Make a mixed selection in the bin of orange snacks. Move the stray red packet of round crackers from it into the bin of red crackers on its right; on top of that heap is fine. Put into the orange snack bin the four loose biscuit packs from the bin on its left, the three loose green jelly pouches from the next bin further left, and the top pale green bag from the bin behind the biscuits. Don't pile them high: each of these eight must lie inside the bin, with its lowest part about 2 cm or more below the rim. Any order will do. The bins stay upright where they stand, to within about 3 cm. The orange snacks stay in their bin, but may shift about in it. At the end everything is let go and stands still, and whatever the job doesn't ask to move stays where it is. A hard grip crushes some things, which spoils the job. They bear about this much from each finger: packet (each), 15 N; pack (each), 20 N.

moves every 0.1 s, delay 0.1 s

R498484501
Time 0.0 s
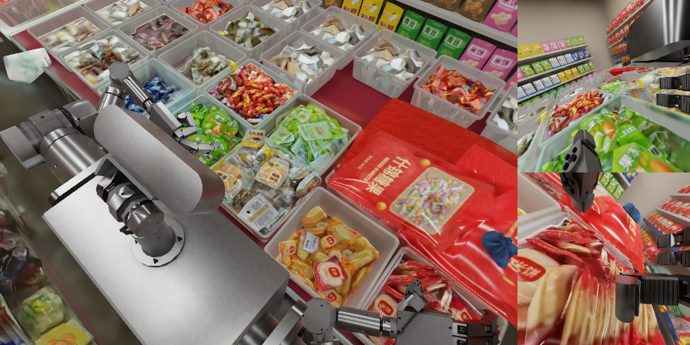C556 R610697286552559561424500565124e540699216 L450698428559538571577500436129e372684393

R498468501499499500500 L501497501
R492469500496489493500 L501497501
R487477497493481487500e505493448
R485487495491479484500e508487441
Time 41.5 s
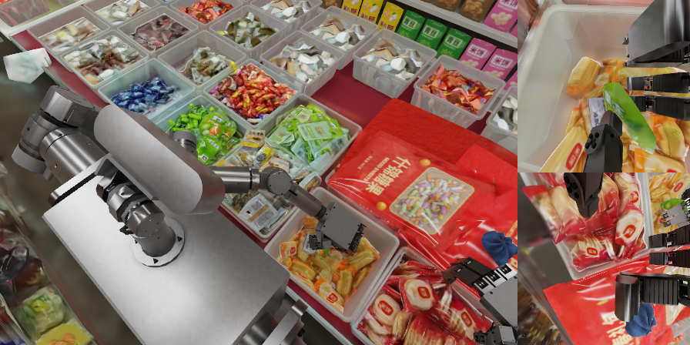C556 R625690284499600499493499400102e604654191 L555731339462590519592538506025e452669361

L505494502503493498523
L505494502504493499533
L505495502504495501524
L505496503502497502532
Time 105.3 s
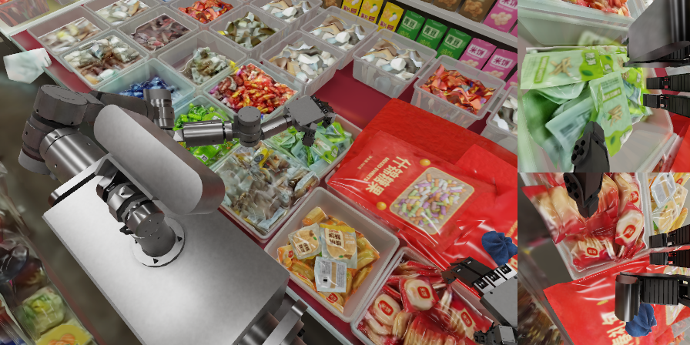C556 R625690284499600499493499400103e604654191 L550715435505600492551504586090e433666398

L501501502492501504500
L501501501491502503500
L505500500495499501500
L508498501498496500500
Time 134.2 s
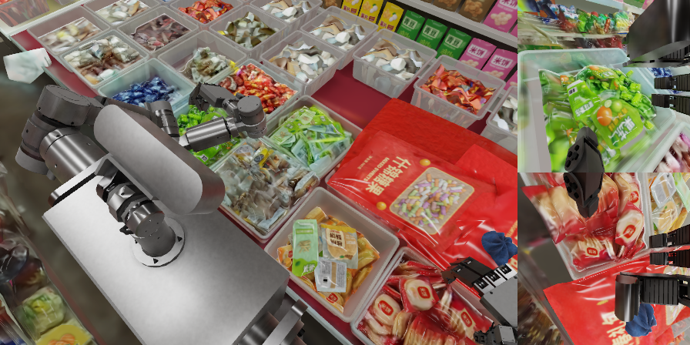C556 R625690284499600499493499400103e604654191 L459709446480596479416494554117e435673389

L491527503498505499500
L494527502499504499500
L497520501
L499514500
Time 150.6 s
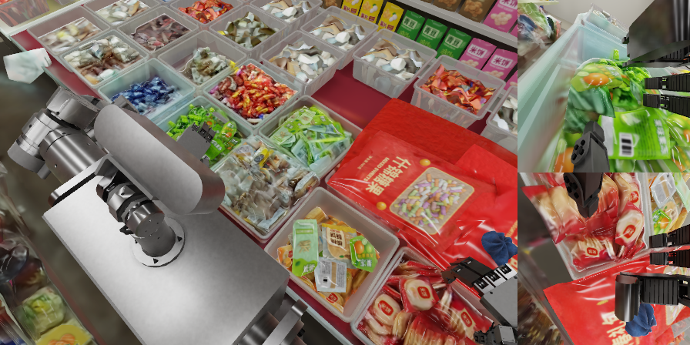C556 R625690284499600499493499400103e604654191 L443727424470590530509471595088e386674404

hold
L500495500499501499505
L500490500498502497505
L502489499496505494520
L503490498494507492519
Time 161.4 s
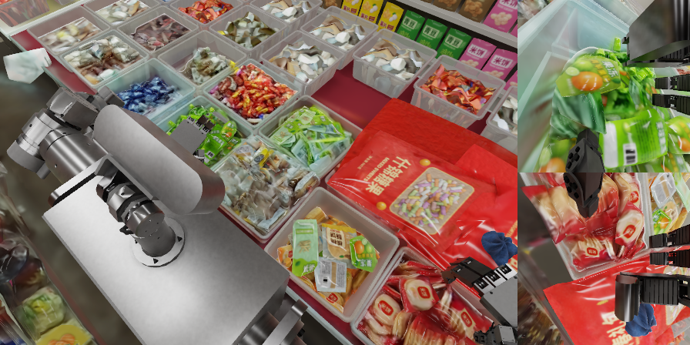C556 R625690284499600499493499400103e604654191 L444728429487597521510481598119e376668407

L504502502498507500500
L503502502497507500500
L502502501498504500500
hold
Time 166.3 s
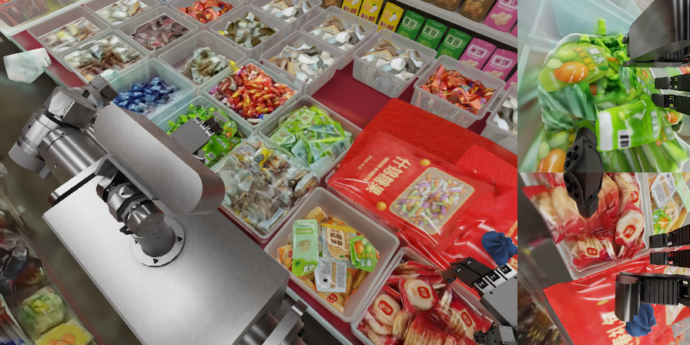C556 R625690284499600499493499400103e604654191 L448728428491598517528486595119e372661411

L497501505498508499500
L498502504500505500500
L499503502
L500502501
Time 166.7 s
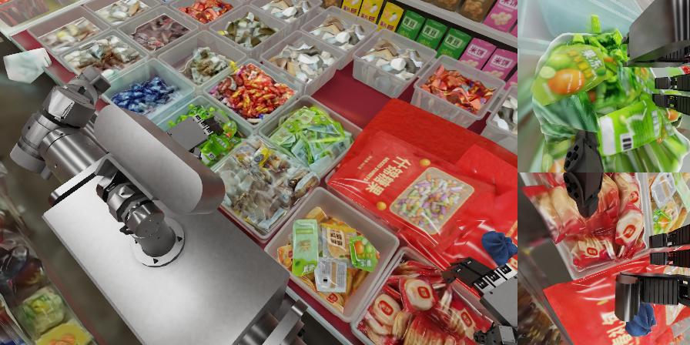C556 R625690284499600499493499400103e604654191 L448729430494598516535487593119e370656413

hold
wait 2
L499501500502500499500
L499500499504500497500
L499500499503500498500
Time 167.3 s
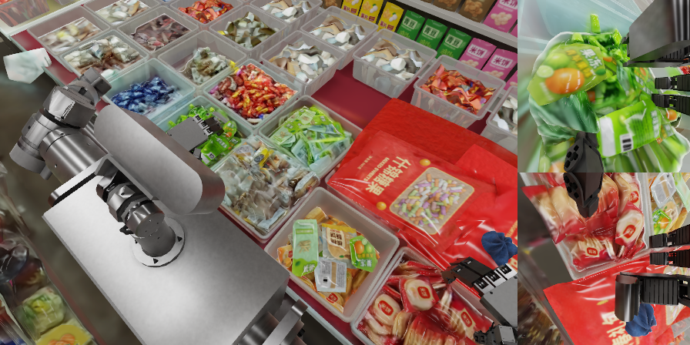C556 R625690284499600499493499400103e604654191 L448729430496598519535484592119e370658412

L499501499502500499500
L500501499502500499495
L500501497503501498495
L500501496503502498491
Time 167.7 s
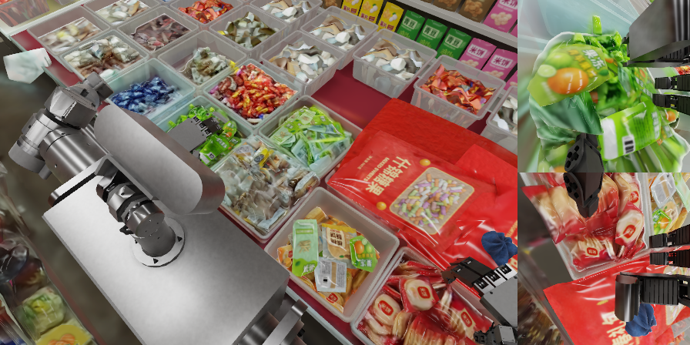C556 R625690284499600499493499400103e604654191 L447729429498597523535480591117e370660411

L500501496503502499491
L500501497502501499491
L499501498501500500491
L499500499500500500491
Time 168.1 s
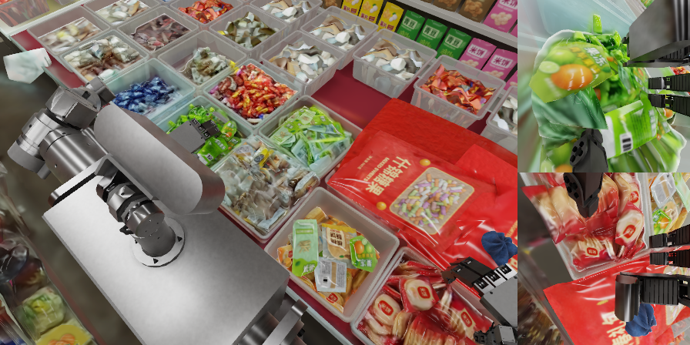C556 R625690284499600499493499400103e604654191 L447730428499597526536476590099e370662410

L500500499500500500491
L500500499501500500491
L500500500500500500491
L500500500500500500496
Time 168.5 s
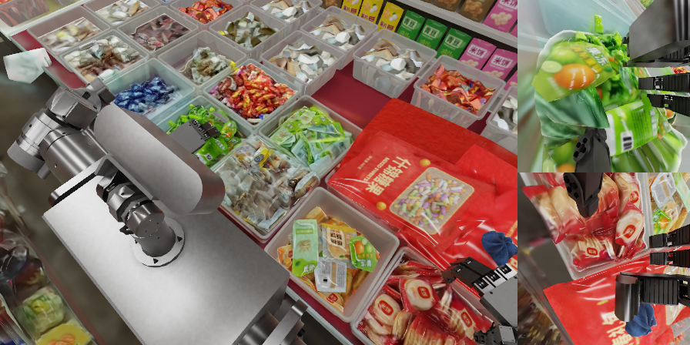C556 R625690284499600499493499400103e604654191 L447730428499597526536476590080e370662409

L500500500500500500491
hold
hold
hold
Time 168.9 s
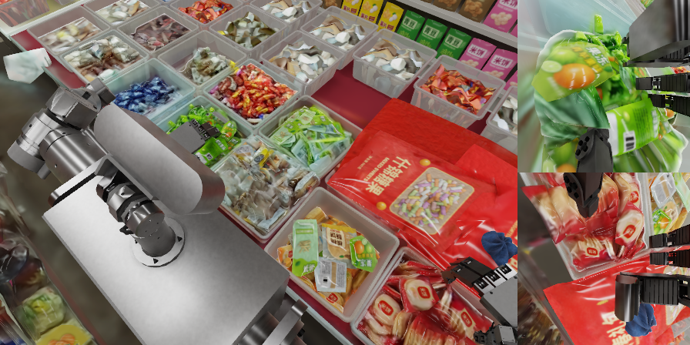C556 R625690284499600499493499400103e604654191 L447730428499597526536477590072e370662409

hold
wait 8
L500496500
L500492500
L501488501
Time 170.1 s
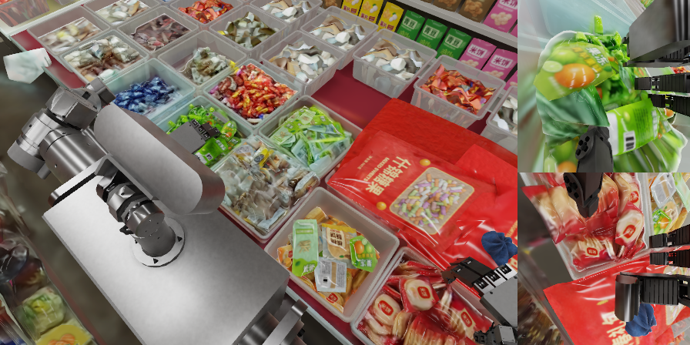C556 R625690284499600499493499400103e604654191 L447729427499597525536477590072e370661410

L501486501
L501481501
L501476501
L501485501
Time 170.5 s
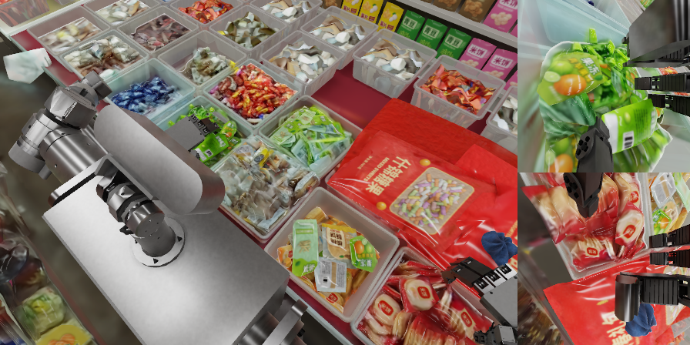C556 R625690284499600499493499400103e604654191 L448721427499597525536477590072e369658412

L500496501
hold
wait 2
L505487503
L511474506
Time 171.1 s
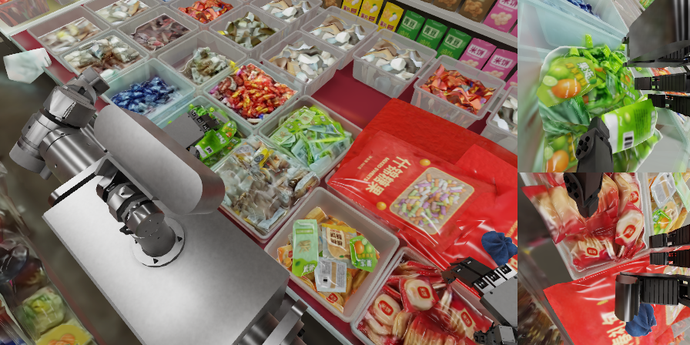C556 R625690284499600499493499400103e604654191 L448718428499597525536478590072e368654413

L518460510
L522453511
L530452507501502500500
L535456501501504500500
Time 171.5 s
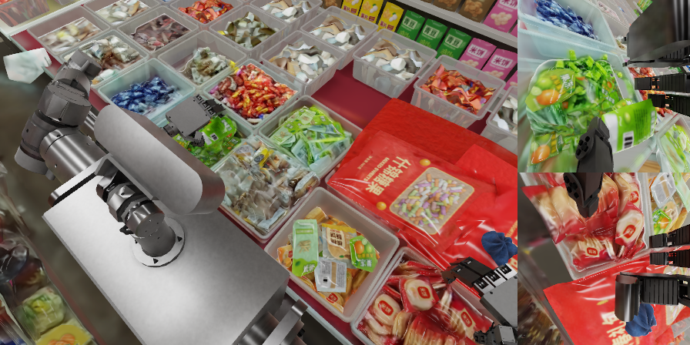C556 R625690284499600499493499400103e604654191 L457700432498597526537477590072e370647417

L543467491500506501500
L547476484500507501500
L550486477500508501500
L550493474500509502500
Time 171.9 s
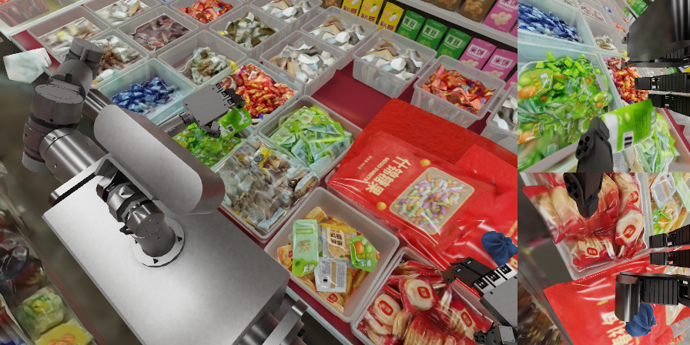C556 R625690284499600499493499400103e604654191 L473690428498596527545477586072e377645420

L550496472500509502500
L550495472500510502500
L549496470500510503500
L548497469500510503500
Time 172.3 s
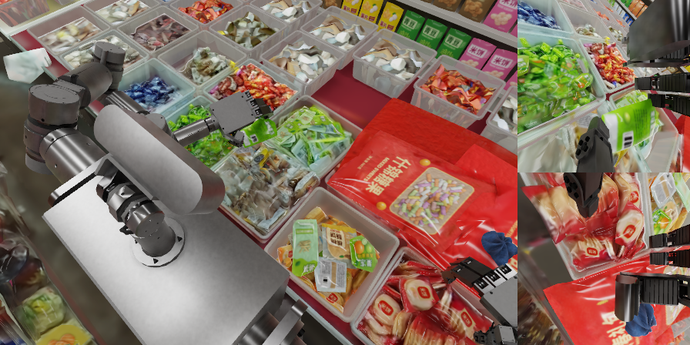C556 R625690284499600499493499400103e604654191 L497688415498596528558479578072e396650421

L546499465500511503500e534512491
L544499463500511503500e532513489
L540502459500511503500
L538503458500511503500
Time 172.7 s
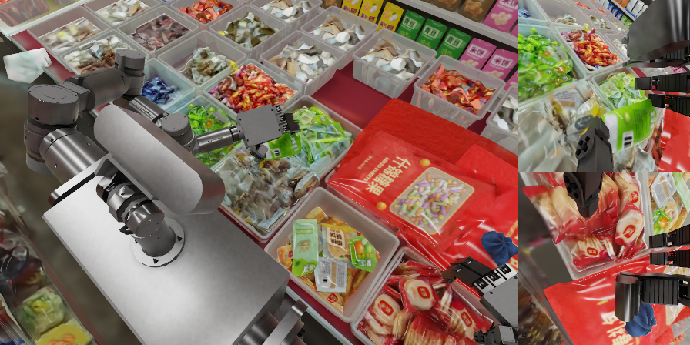C556 R625690284499600499493499400103e604654191 L515689401497596529571481568072e412653417

L537503456500511503500
L536503455500510502500e532510481
L535503455500510502500e531512478
L535505454500510503500
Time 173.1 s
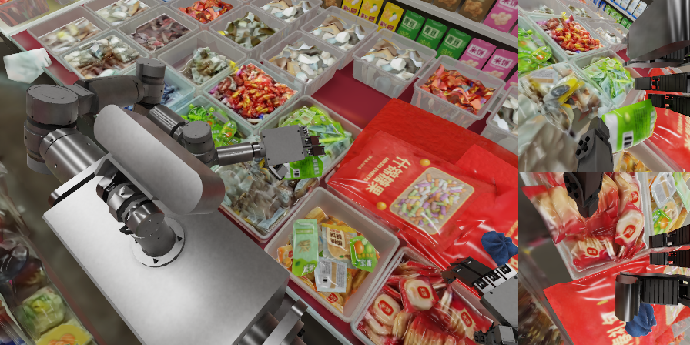C556 R625690284499600499493499400103e604654191 L531690383498595530581484556072e426655410

L535505455500509503500
L535506455500509502500
L532516458500508502500
L530525460500507502500
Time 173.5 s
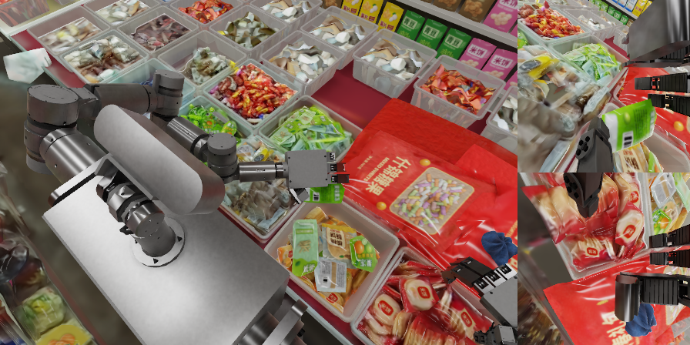C556 R625690284499600499493499400103e604654191 L546694366498595531588487546072e438658399

L522534471500506502500e510520470
L515540480500505501500
L507537490
L503530495
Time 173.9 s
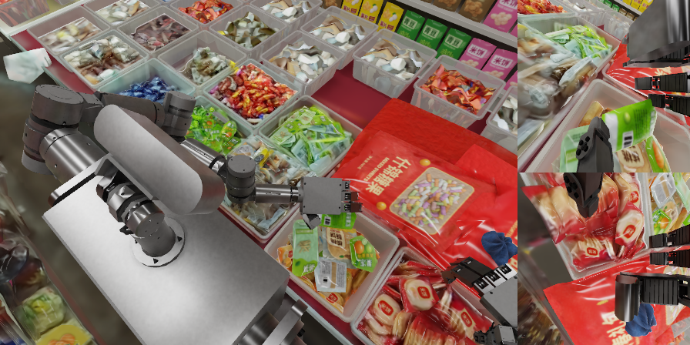C556 R625690284499600499493499400103e604654191 L552710357497595531591489540072e441665389

L501522497
L500517498
L501508499501500500519
L500502499501500500519
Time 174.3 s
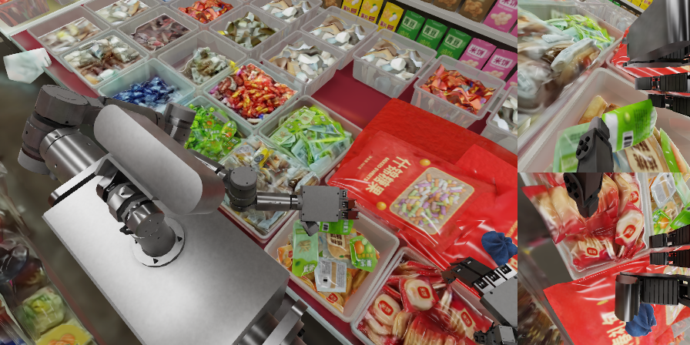C556 R625690284499600499493499400103e604654191 L553717356498595531591489540082e440670385

hold
hold
hold
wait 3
L500500501500500500516
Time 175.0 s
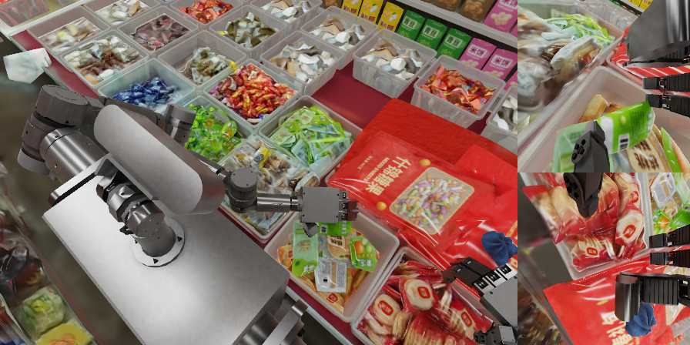C556 R625690284499600499493499400103e604654191 L553717356498595531591489540087e440670385

L500500501500500500516
L500500500500500500507
hold
hold
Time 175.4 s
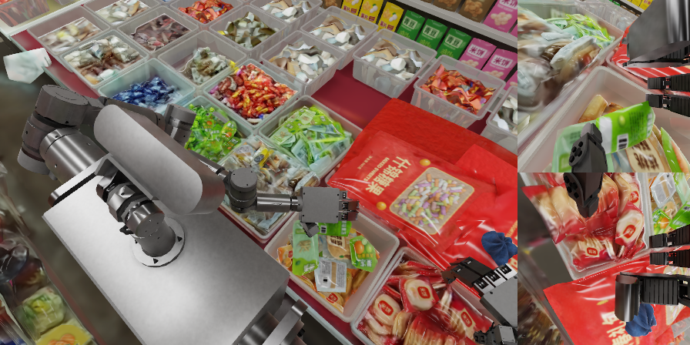C556 R625690284499600499493499400103e604654191 L553717356498595531591489540097e440670385

hold
L499500502499499501517
L497500503499498502517
L498500502500499502508
hold
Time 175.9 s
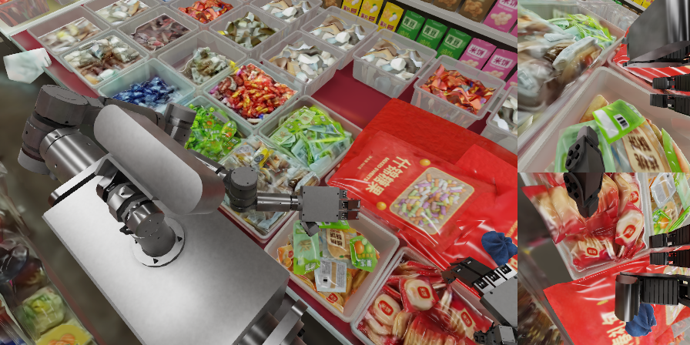C556 R625690284499600499493499400103e604654191 L552716356496595531591491541113e440669385

hold
hold
hold
hold
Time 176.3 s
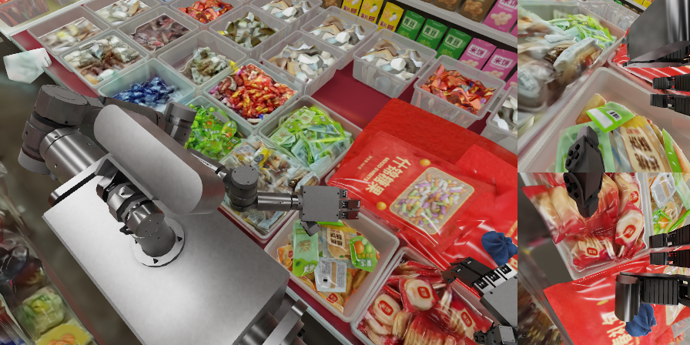C556 R625690284499600499493499400103e604654191 L552716356496595531591491541113e441669386

hold
hold
hold
L500486500
L500473500
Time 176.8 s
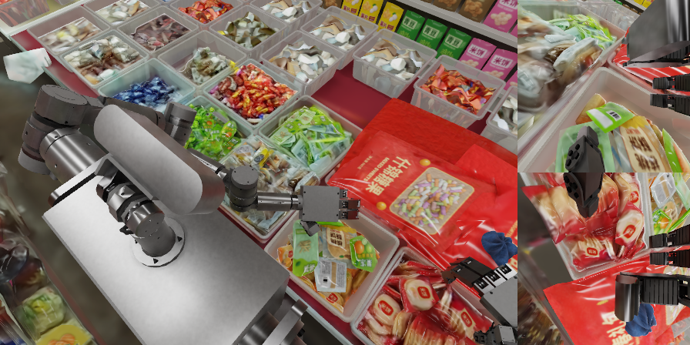C556 R625690284499600499493499400103e604654191 L552715357495595531591491541113e442667387

L500456501499499499500
L499445502498498499500
L489447514498498500500
L478454527497497500500
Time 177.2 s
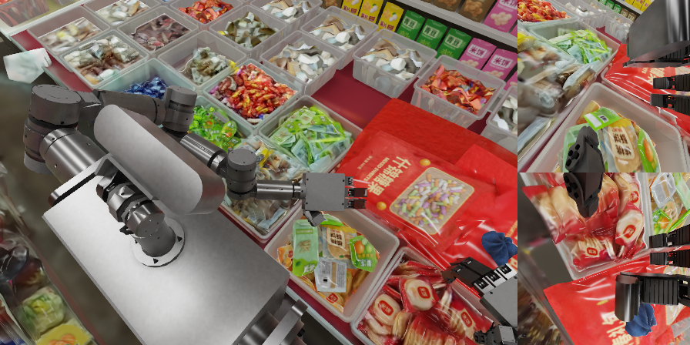C556 R625690284499600499493499400103e604654191 L551693357496596529590491542113e442658395

L469473540497496500500
L464488546497496499500
L465497545498496500500e457502532
L468499540499497500500e458503525
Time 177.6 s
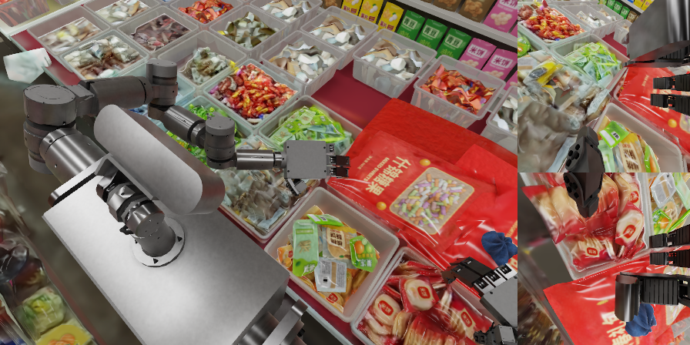C556 R625690284499600499493499400103e604654191 L537685375495597525588492548113e431652409

L475500530
L481500523
L491500511
L498500504e495504501
